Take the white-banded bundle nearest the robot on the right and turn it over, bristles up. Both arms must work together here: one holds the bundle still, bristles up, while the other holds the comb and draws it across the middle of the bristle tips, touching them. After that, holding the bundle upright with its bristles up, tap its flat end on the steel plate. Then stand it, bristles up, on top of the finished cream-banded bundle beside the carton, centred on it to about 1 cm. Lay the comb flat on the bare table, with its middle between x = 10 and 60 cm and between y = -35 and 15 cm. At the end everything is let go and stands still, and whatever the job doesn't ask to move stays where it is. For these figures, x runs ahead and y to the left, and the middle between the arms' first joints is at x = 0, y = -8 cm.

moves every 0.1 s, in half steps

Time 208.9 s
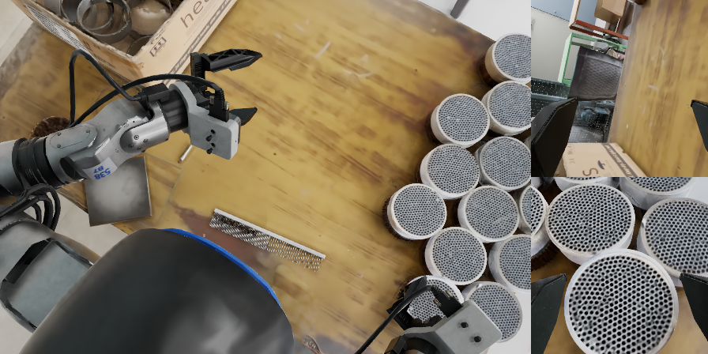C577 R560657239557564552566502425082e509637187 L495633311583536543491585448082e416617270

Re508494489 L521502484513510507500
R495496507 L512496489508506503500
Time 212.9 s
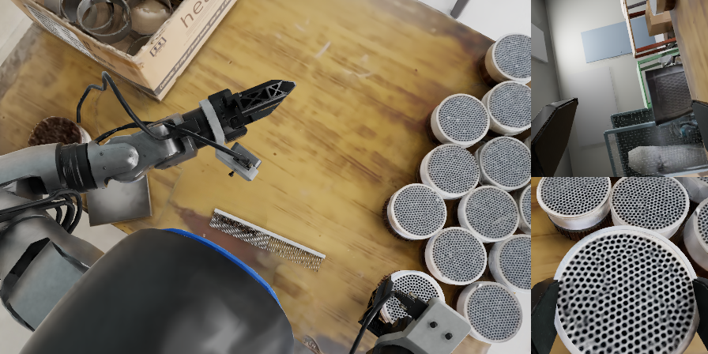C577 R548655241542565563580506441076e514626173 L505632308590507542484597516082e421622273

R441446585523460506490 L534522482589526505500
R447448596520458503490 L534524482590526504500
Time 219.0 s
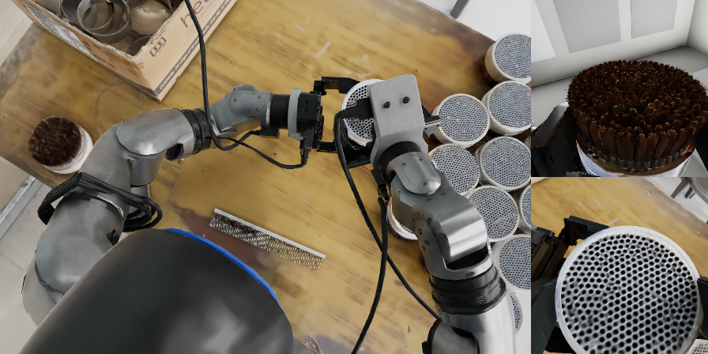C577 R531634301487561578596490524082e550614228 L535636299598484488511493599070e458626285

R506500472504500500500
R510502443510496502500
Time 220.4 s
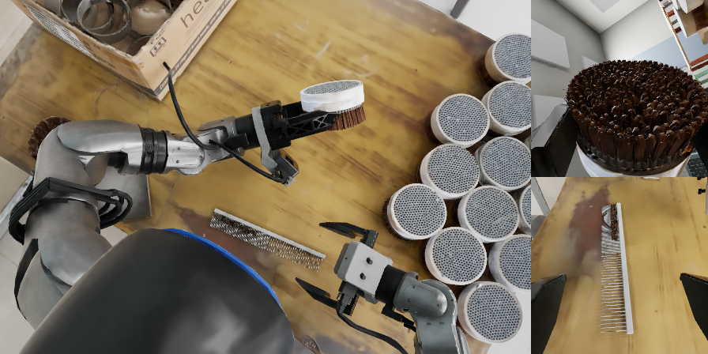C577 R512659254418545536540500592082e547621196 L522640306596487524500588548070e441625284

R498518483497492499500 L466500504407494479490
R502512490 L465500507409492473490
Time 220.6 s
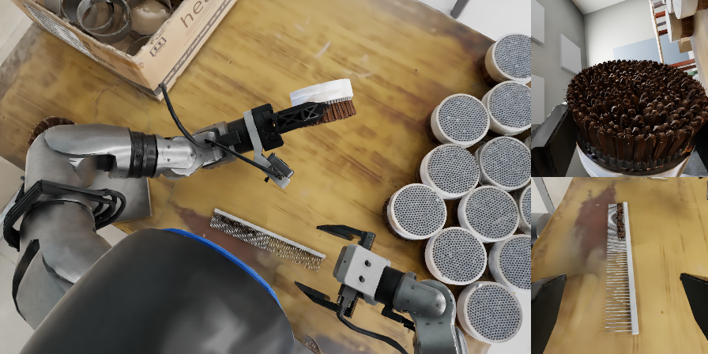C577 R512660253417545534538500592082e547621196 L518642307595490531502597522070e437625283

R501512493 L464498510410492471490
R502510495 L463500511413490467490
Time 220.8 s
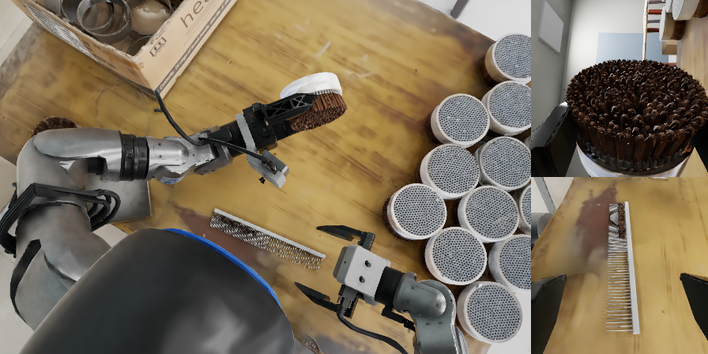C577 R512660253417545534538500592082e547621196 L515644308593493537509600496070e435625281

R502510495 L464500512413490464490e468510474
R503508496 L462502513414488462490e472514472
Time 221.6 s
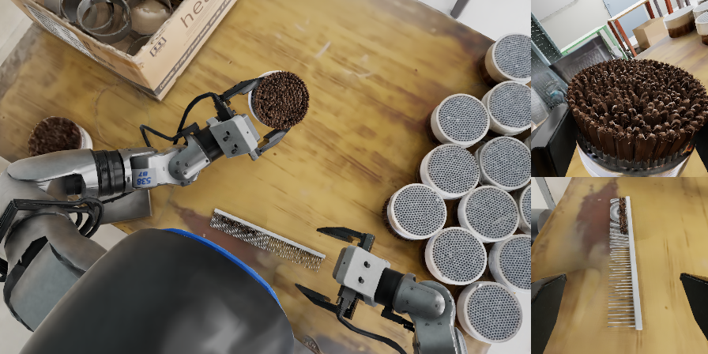C577 R512661253418546533538501592082e547621196 L503652313583505556550539423070e427628274

L458510524421480458490
L466506520440482468490e481504476
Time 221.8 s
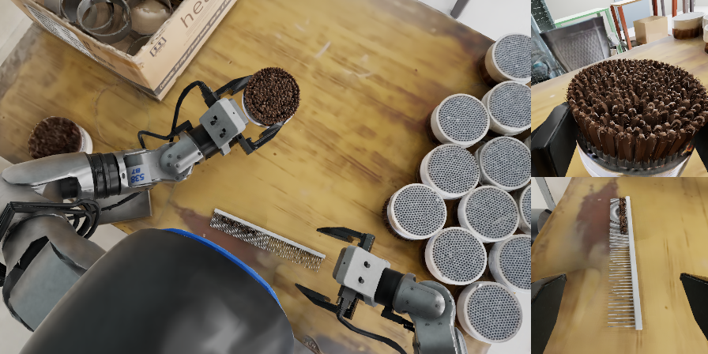C577 R512661253418546533538501592082e547621196 L500654315580510559557516420070e426628273

L473502514456486476490e484504479
L486494507478492484490
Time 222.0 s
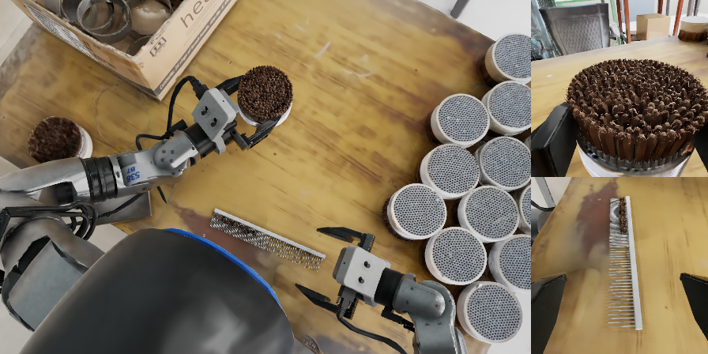C577 R512661253418546533538501592082e547621196 L498655316579512560561502421070e425628271

L493492504491496491490
L496494500
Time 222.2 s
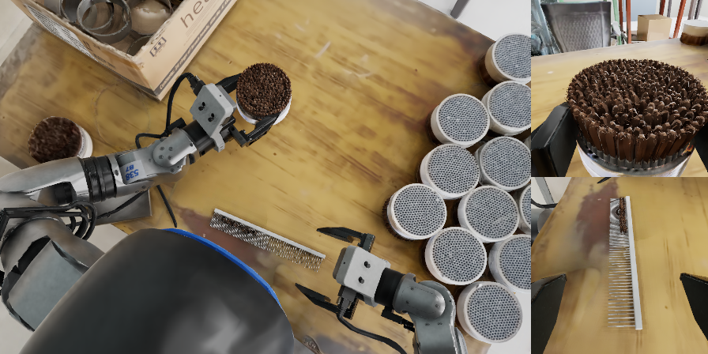C577 R512661253418546533538501592082e547621196 L498655316578513561561499421070e425628271

L496494497
L496494497
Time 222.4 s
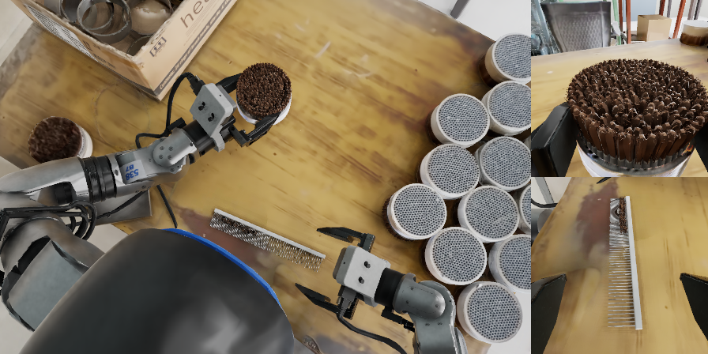C577 R512661253418546533538501592082e547621196 L498654316579512561561499421070e425628271

L496494497
L496496500
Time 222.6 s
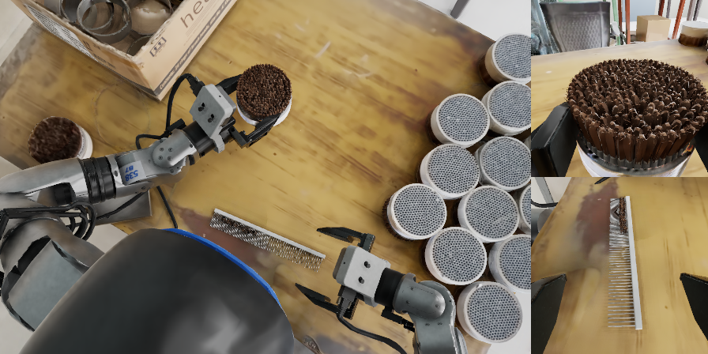C577 R512661253418546533538501592082e547621196 L498654316579512560561498421070e424628271

L496496502
hold
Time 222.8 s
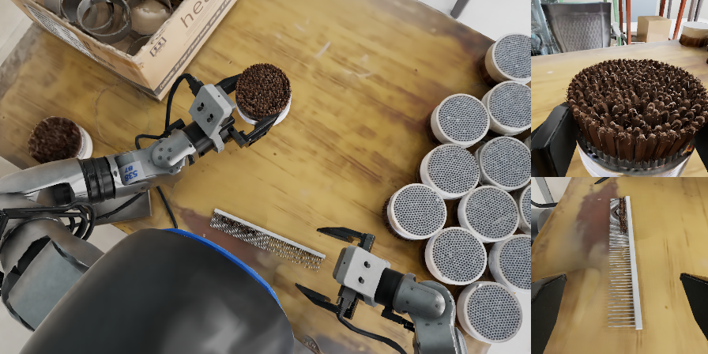C577 R512661253418546533538501592082e547621196 L498654316578512561562498421070e424628270

hold
hold
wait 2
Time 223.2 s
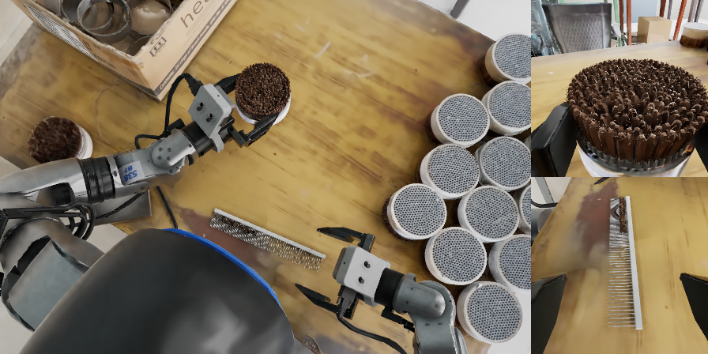C577 R512661253418546533538501592082e547621196 L498654316578512561562498421070e424628270

R493512504500500500484
R488526507500502500484
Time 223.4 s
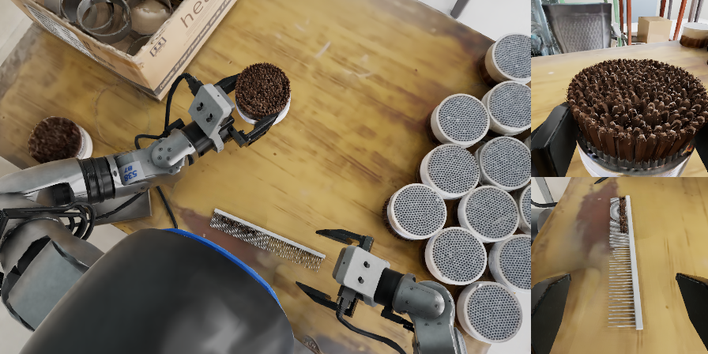C577 R512662253418546534539501592072e546622196 L498654316578512561562498421070e424628270

R482540509500500500474
R481544510502500499482
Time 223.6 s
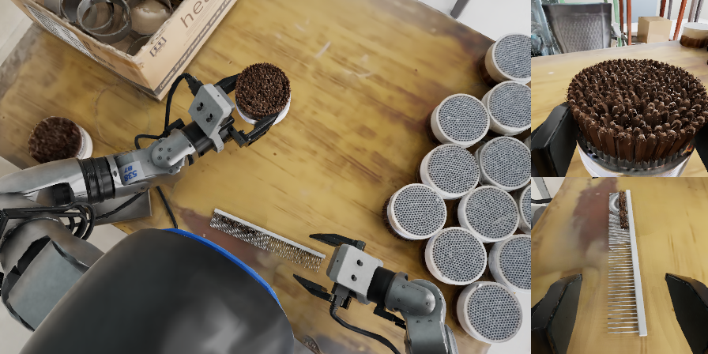C577 R510666254418546534539502592056e545624197 L498654316578512561562498421070e424628270

R486542507501500497489
R493536504
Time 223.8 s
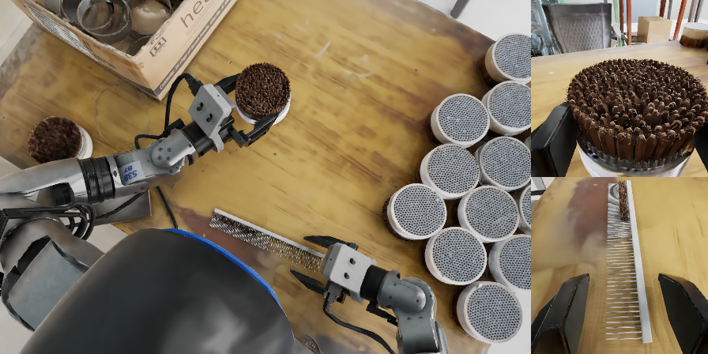C577 R509669254418547534539501592049e543626198 L498654316578512561562498421070e424628270

R496526502
R496520502
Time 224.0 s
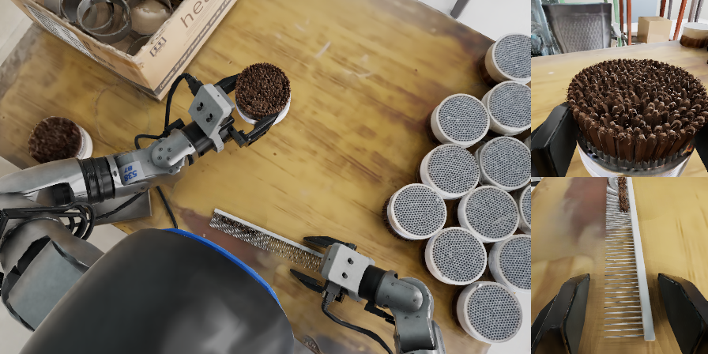C577 R509671254419547535540501592049e543627199 L498654316578512561562498421070e424628270

R496512502
R496508500
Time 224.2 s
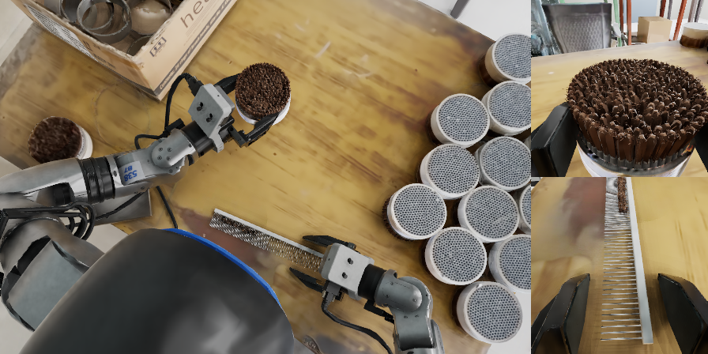C577 R509671255418546535539500592049e542628200 L498654316578512561562498421070e424628270

R497508499497498499460
R497508499497500499460
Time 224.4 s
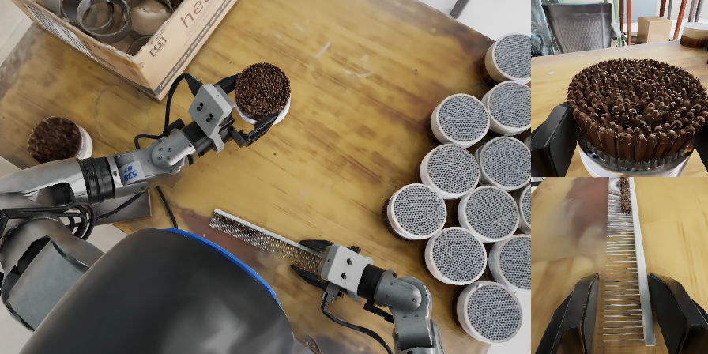C577 R509671254418545534538499593033e542628200 L498654316578512561562498421070e424628270

R500508500497502499465
R500508500497502499472
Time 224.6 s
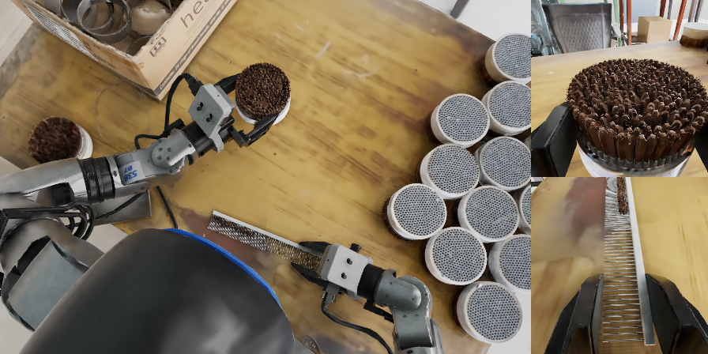C577 R509671254418545534538499593030e542628200 L498654316578512561562498421070e424628270

R500508500497502499472
R500508500496502500472
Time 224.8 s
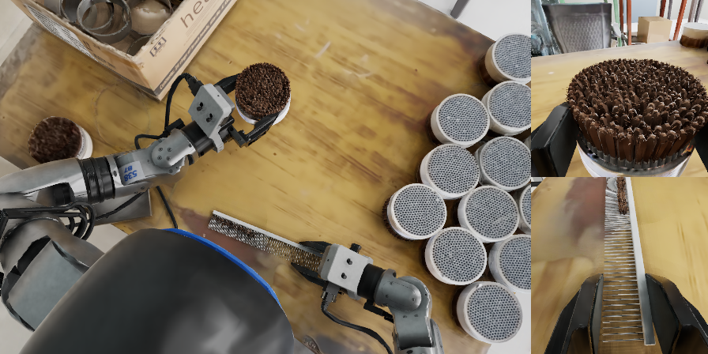C577 R509671254418545534538499593030e542628200 L498654316578512561562498421070e424628270

R500496500
R499484498
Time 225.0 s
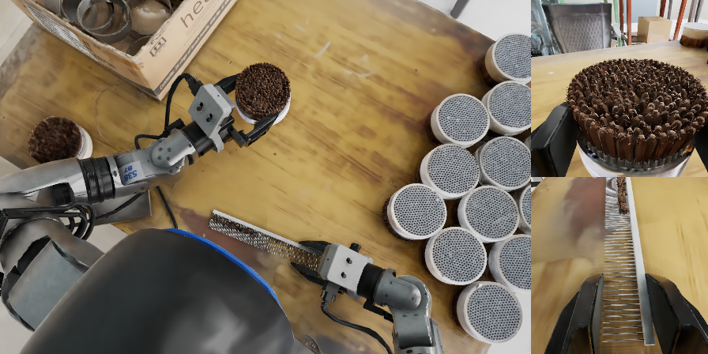C577 R508671255418546534538500592030e542628200 L498654316578512561562498421070e424628270

R514456506501506497490
R528430515507510496490
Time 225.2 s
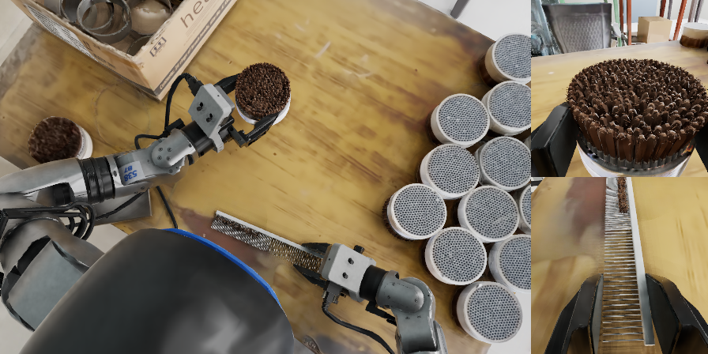C577 R511669254420549535540501592030e544625198 L498654316578512561562498421070e424628270

R551404536516518496490
R562392553523522497490
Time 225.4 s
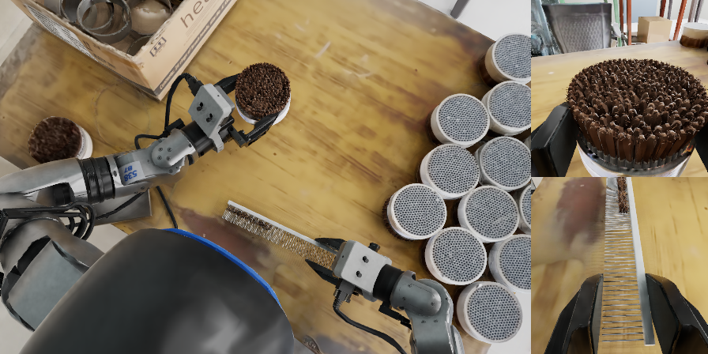C577 R514664255422550538543498590030e546623196 L498654316578512561562498421070e424628270

R573392561526526493490
R573390566528528492490
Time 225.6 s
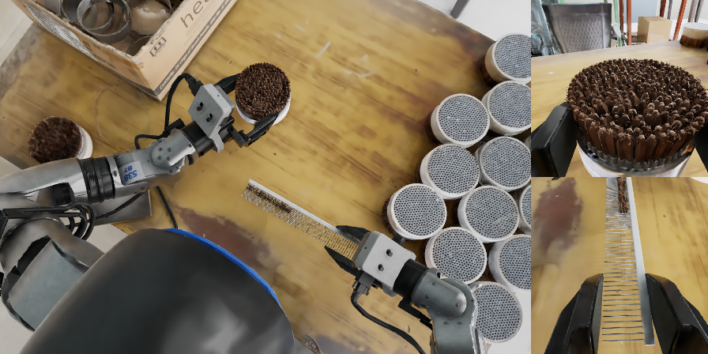C577 R522655261429550549552490585030e548618196 L498654316578512561562498421070e424628270

R557398583530528489490
R541404596531528486490e510498528
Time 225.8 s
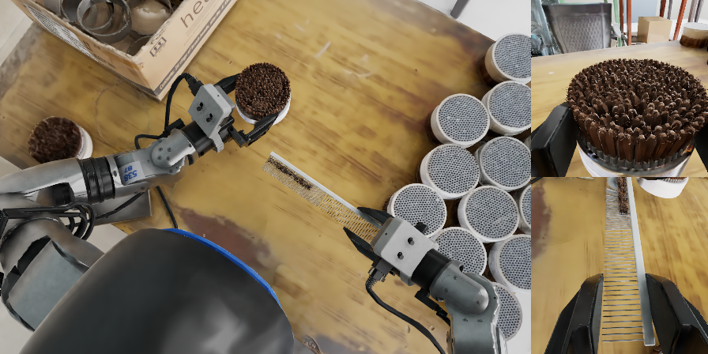C577 R527648268435548559559482579030e550616197 L498654316578512561562498421070e424628270

R510426605528526485490e505518547
R490446609526524484490
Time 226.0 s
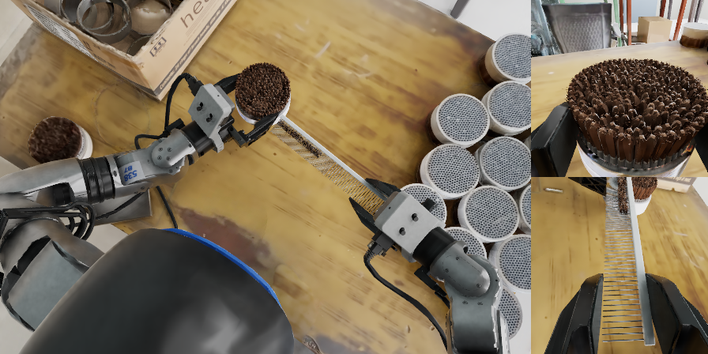C577 R528642278442546568564474572030e550618201 L498654316578512561562498421070e424628270

R472468605520520483490
R458484601516516483490
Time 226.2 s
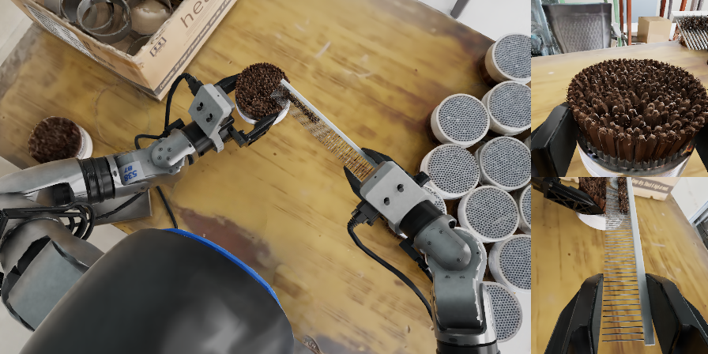C577 R525640287449544574567467566030e550620208 L498654316578512561562498421070e424628270

R454494597515514481490
R451494596515514481490
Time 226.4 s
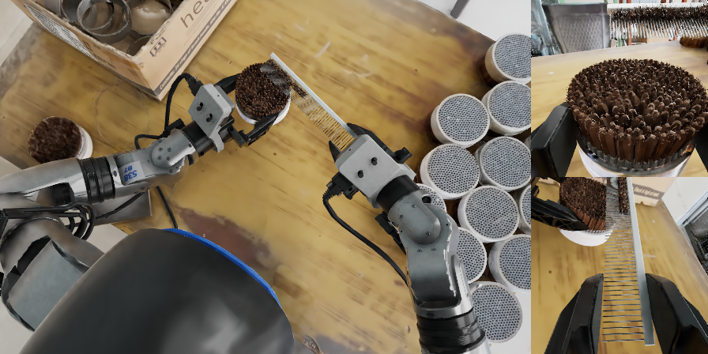C577 R520639296454544578568461562030e548622216 L498654316578512561562498421070e424628270

R460502582512512485490
R463508571510510488490
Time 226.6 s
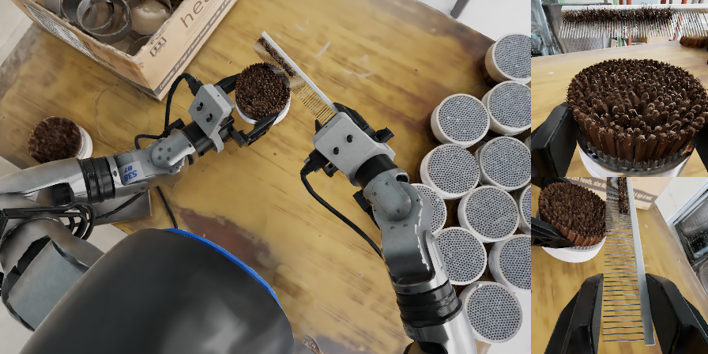C577 R517640303459543580569457558030e545624222 L498654316578512561562498421070e424628270

R473510552507504492490
R478506539504500495490
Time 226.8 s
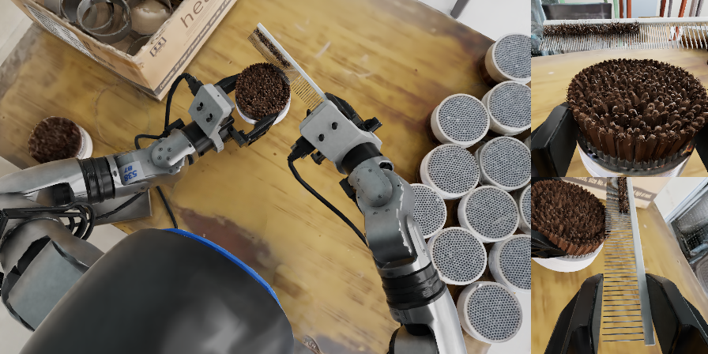C577 R515643307462545581569455557030e543625226 L498654316578512561562498421070e424628270

R487498523
R489486513507498501490
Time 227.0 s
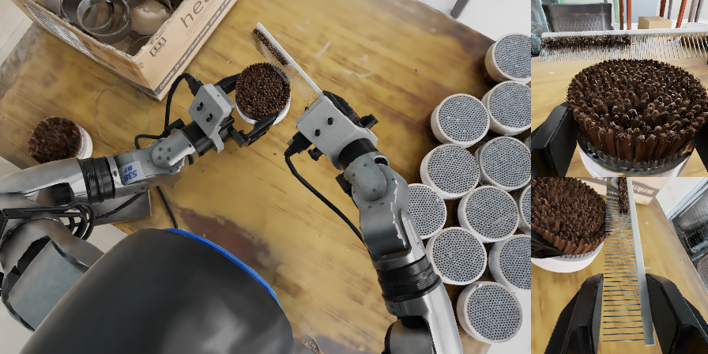C577 R514645308463545581569456557030e542625228 L497654316578512561562498421070e424628270

R492480506509498500490
R490478507509496500490
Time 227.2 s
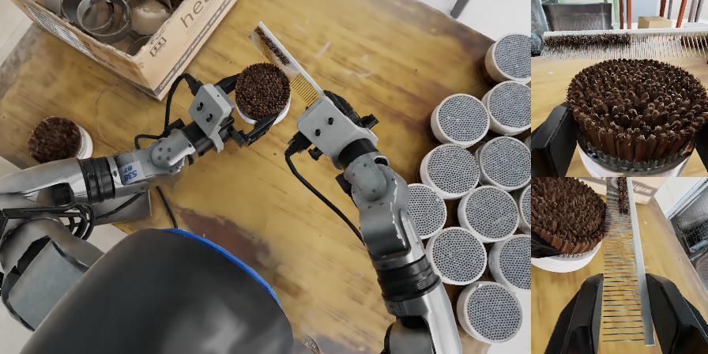C577 R515645308463545581569455556030e542625227 L497654316578512561562498421070e424628270

R489478506507496501490
R489478506507496501490
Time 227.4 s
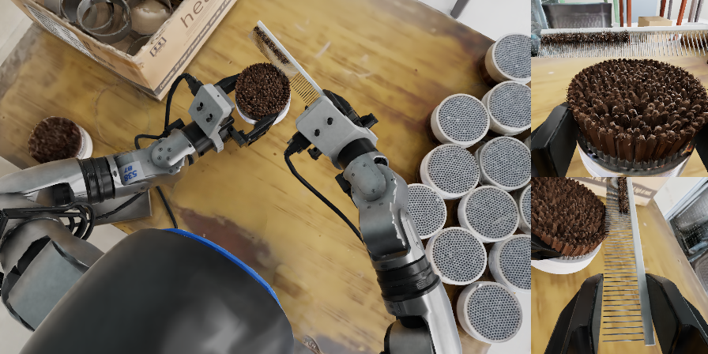C577 R514644308463544582569455556030e542625228 L497654316578512561562498421070e424628270

R491482505504496500490
R496486505
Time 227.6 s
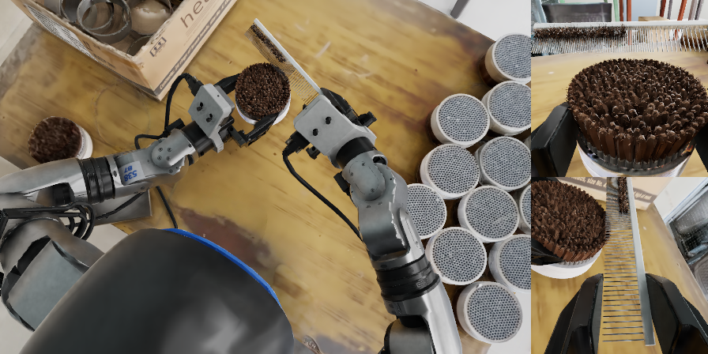C577 R513643308462544582569454557030e542625228 L497654316578512561562498421070e424628270

R497492504
R499496503
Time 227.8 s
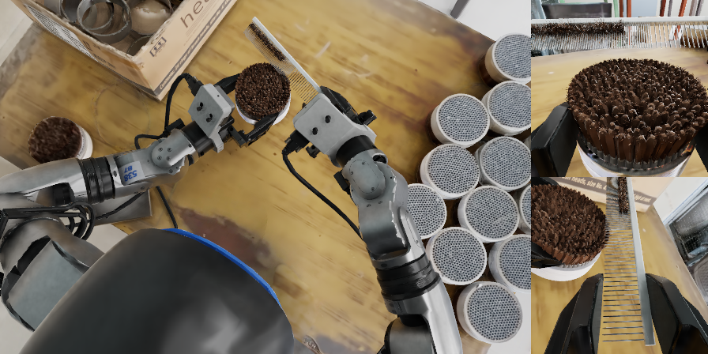C577 R513642309461543582568454557030e542625228 L497654316578512561562498421070e424628270

hold
hold
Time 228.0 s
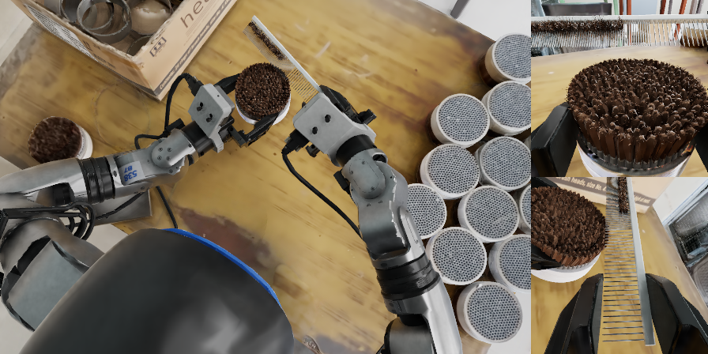C577 R513642309461543582568454557030e542625228 L497654316578512561562498421070e424628270

hold
hold
R502506499
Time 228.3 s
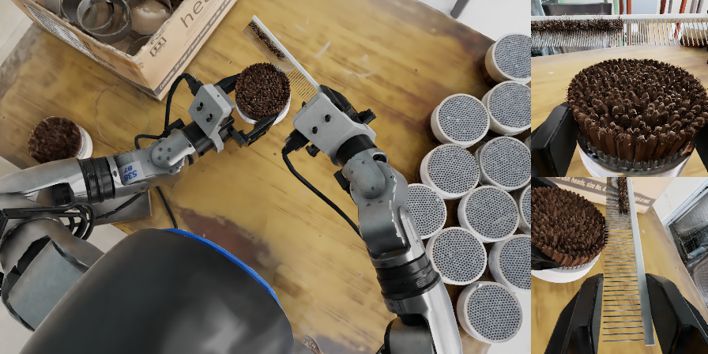C577 R513642309461543582568454557030e542625228 L497654316578512561562498421070e424628270

R503510501503500501490
R503520501
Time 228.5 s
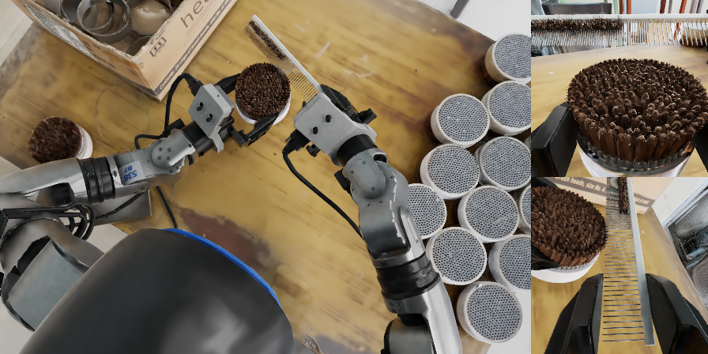C577 R513642309461542582568453556030e542625228 L497654316578512561562498421070e424628270

R502528499
R495526496500498500490
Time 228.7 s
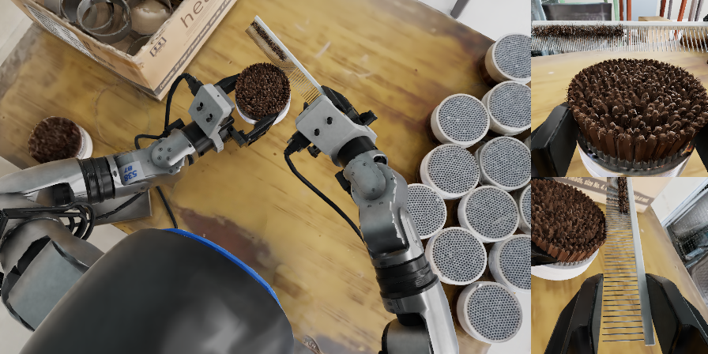C577 R514644309461541583568453556030e541626228 L497654316578512561562498421070e424628270

R487520489
R480514483
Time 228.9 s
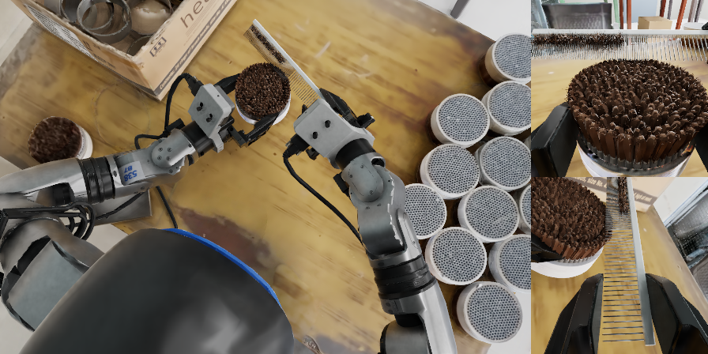C577 R513645309461541582568453556030e541626227 L497654316578512561562498421070e424628270

R475508479
R471506475
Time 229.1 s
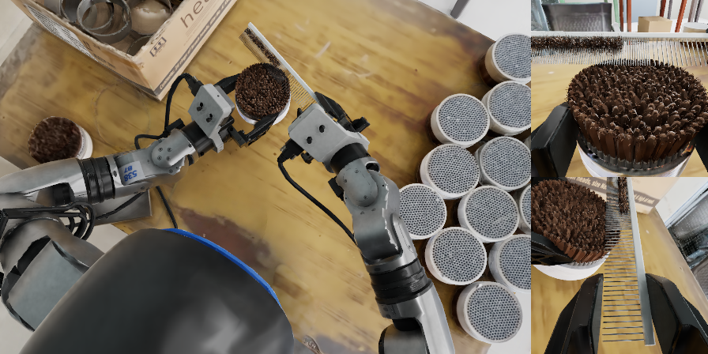C577 R511645307461541582568453556030e541627226 L497654316578512561562498421070e424628270

R468506474
R467506472
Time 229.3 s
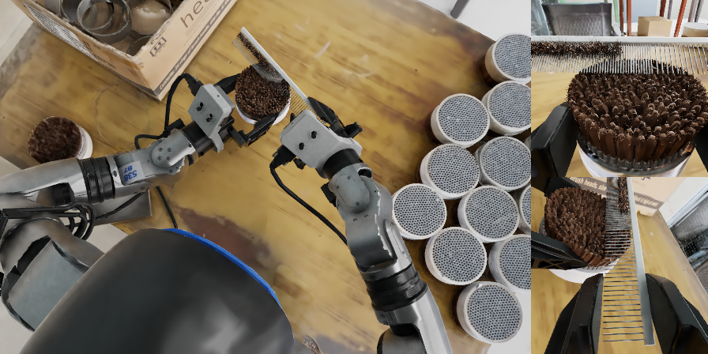C577 R509645305461541582568453556030e540628225 L497654316578512561562498421070e424628270

R469506471
R466506470
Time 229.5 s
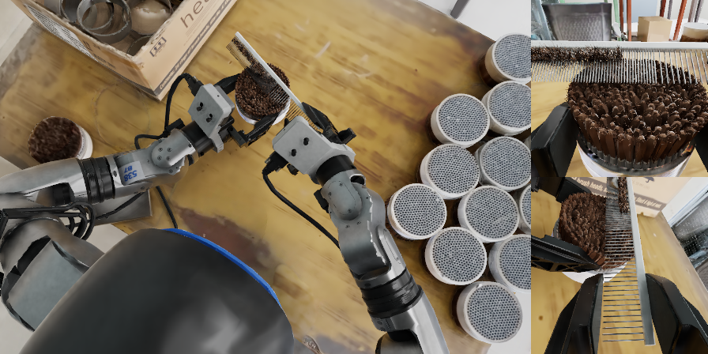C577 R506645303461541582568453556030e540629224 L497654316578512561562498421070e424628270

R467506472
R467504472
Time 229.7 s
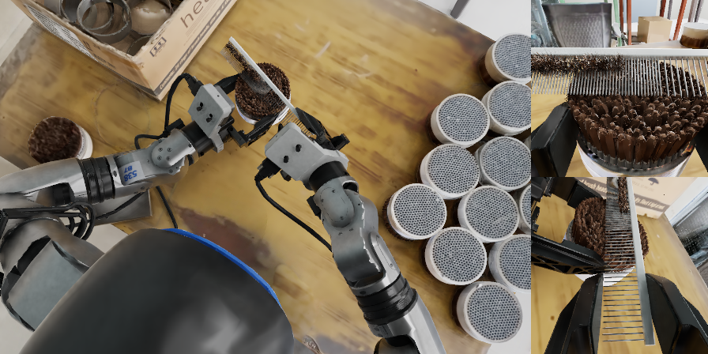C577 R504645301461541582568452556030e540629223 L497654316578512561562498421070e424628270

R465502473
R479486482
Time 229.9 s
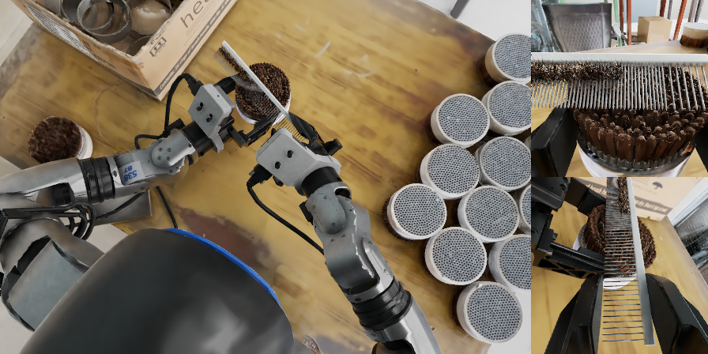C577 R502644300461541582568452556030e539630223 L497654316578512561562498421070e424628270

R493470490496500502490
R507470492491498509490 L486500491
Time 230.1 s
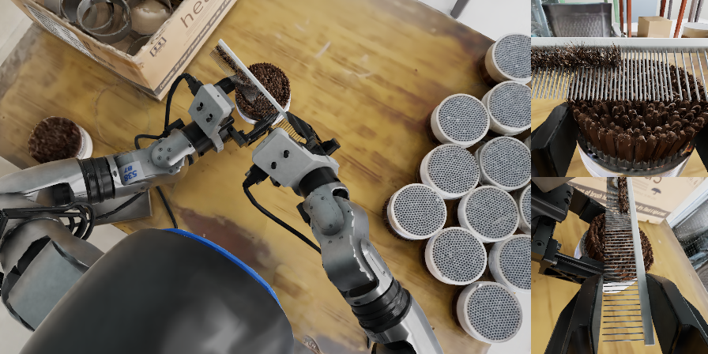C577 R501641299461541582568452556030e539629224 L497654316578512561562498421070e424628270

R515476490486496516490 L474500484
R522492486480494522490 L439500462
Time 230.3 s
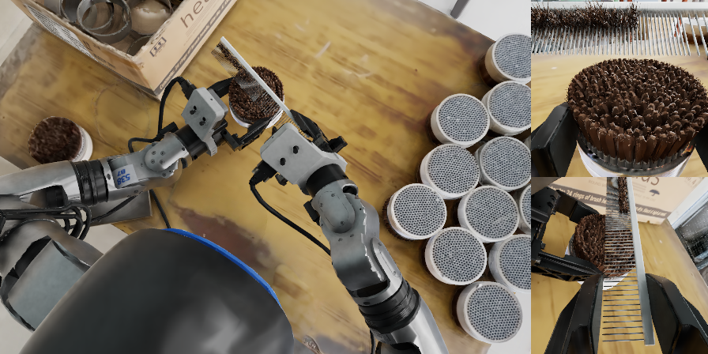C577 R503639299458542580569458559030e541628224 L494655314578513561562498422070e421626269

R526496484476494524490 L416494447504498498490
R521526484472494528490 L388490430505486497490
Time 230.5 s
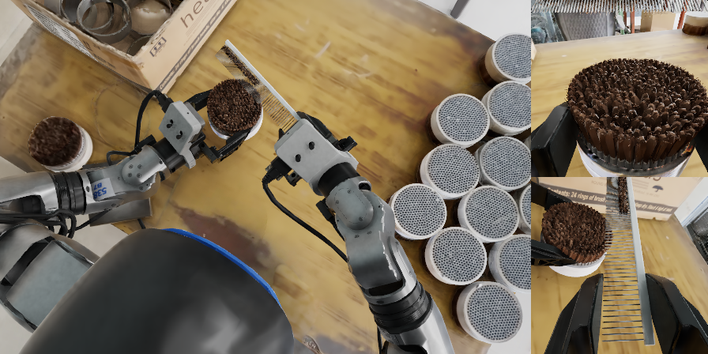C577 R505639298453544577571467562030e542628223 L484656309576515563564499423070e416623265

R517552484471494531490e492514481 L379482426506472495490
R506582486475494529490e480526479 L370480421505456493490e450468404
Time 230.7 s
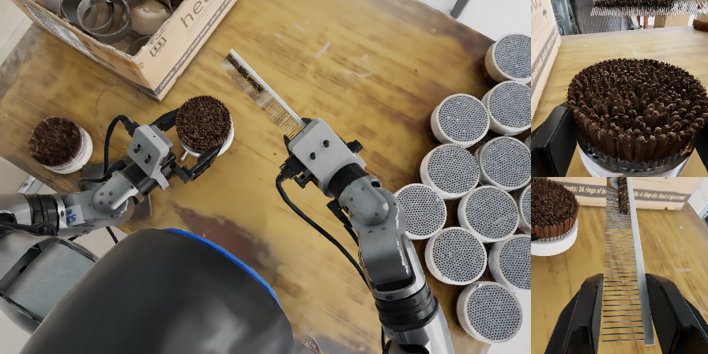C577 R506644296448546572572479566030e541629222 L472656302569515571572499430070e411619258

R499596489477496526490 L367480423508446494490e463478386
R494602492483494520490 L365480424511440494490
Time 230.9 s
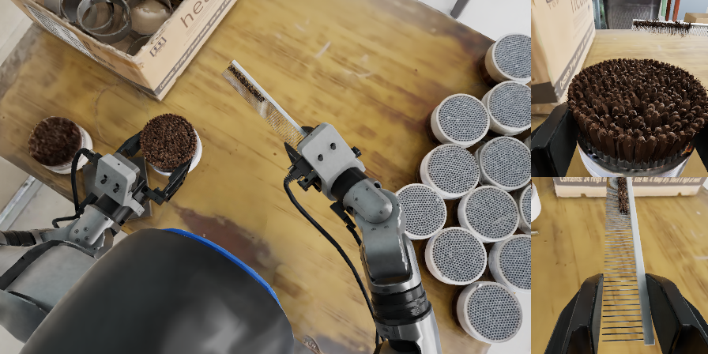C577 R507649296445546570573486567030e539631220 L463656297559514580581498441070e408617250

R488606490482494518490 L366482426512442496490
R489596488485494515490 L380510430506454499490
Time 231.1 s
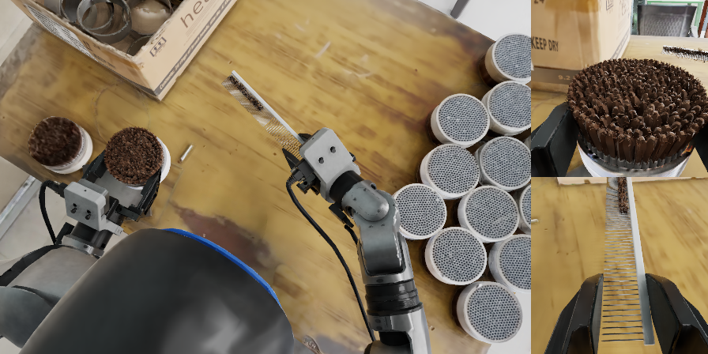C577 R506659296441546567573495568030e536633221 L448653290539509592592498461070e407616239

R492582489488496511490 L398530436503466501490
R492564489492496506490 L438558456499484503490
